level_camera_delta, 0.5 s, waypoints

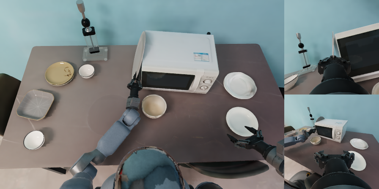R 467 867 290, -33 60 73, 92 4 39, 103. L -15 967 694, 8 -7 99, 97 25 -6, 4. Camera 1121, 2 87 48, 100 -2 0

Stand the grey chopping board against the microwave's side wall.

L502503499499500500516
